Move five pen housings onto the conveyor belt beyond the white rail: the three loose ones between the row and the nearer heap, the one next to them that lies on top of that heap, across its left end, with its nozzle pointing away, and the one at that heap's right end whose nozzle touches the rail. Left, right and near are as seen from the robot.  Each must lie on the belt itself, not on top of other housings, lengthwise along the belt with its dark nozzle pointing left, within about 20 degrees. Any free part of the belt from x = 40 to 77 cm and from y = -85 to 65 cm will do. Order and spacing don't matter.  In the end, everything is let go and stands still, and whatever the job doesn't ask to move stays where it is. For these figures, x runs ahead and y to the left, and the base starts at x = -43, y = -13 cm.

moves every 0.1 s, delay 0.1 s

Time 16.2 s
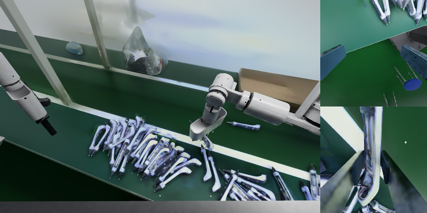C546 R554661353512597519583479552025e608579314 L392619338503600494578494437094e358583303 E500547

R504501513499487498490
R504501513499486498490
R504502513499487498490
R504503513499487498490
R504503512499486499490
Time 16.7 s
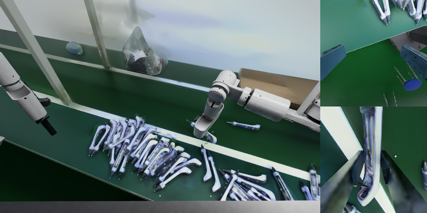C546 R556662360511597520565478572025e608577314 L392619338503600494578494437094e358583303 E500547

R504503512498486499490
R505503513499487498490
R504504512499487498490
R503505512499486498490
R503505512499487498490
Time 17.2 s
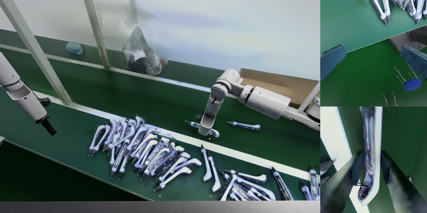C546 R559665367509598520542478588025e608576314 L392619338503600494578494437094e358583303 E500547

R503506512499488498490
R503506511499489498490
R503507509499494499490
R503509508
R502510506
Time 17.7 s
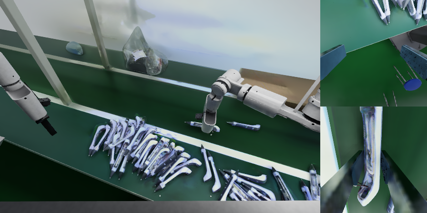C546 R561668373508598520525478594025e605577315 L392619338503600494578494437094e358583303 E500547

R501510504
R500509503
R500507502
R500504501500500500514
R500501500500500500514
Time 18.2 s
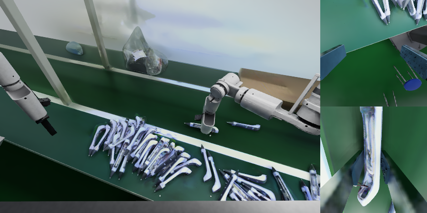C546 R561673375508598520525479594029e603579314 L392619338503600494578494437094e358583303 E500547

R500500500500500500509
hold
hold
hold
R500494499
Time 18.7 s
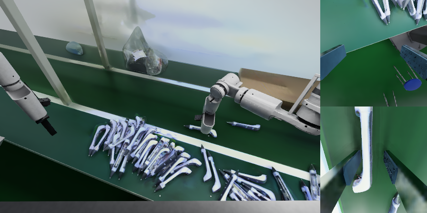C546 R561673375508598520525479594038e603578314 L392619338503600494578494437094e358583303 E500547

R500488498
R498486497
R499486497
R500486498
R500487498500500500524
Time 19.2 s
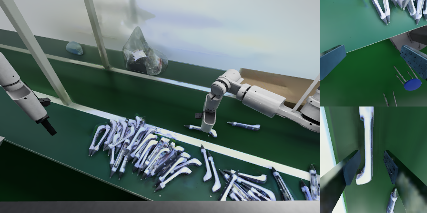C546 R560666374508598520525479594038e604576315 L392619338503600494578494437094e358583303 E500547

R499487497500500500524
R499486497500500500514
R499486498
R500489498
R500495499
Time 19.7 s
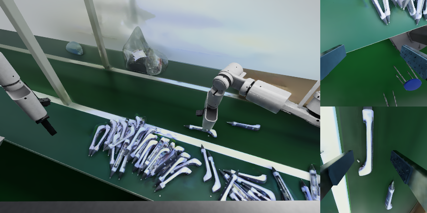C546 R560660372508598520525479595062e606573315 L392619338503600494578494437094e358583303 E500547

hold
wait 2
R500500499500501501500e501500500
R499500497500503501500e502501499
R498501494500505501500e501502499
R496503490499508502500e503503499
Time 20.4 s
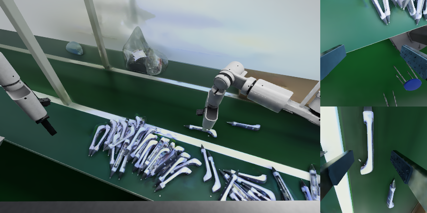C546 R559659371507598520529479593062e607573315 L392619338503600494578494437094e358583303 E500547

R496503487499510503500e504504498
R496503484499511504500e507505498
R496503482498513504500e506506498
R495504480497515504500e505506498
R495504478497516504500e506507497
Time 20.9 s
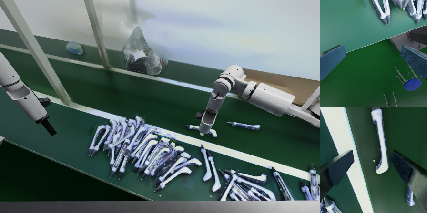C546 R557661362505599515553484584062e610576314 L392619338503600494578494437094e358583303 E500547

R496503477498517504500e507507497
R497503476498518503500e508507497
R497503475497518503500e507507496
R497502474497519503500e507508496
R498502474497519503500e508508496
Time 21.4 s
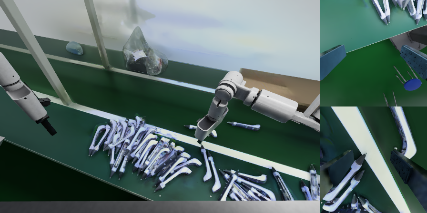C546 R555662349503600509580492559062e613579313 L392619338503600494578494437094e358583303 E500547

R499502475497518503500e508507496
R500501476497518502500e508507496
R500500477498517501500e506507496
R500500477498516501500e507506496
R501500479498515501500e507505496
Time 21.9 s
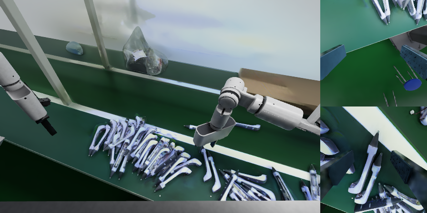C546 R554662337502600504595497532062e617583311 L392619338503600494578494437094e358583303 E500547

R502500481498514501500e506505496
R502500483498512501500e506505496
R502500486498510500500e505504497
R501500489499508500500e503503498
R501499492499506501500e504502498
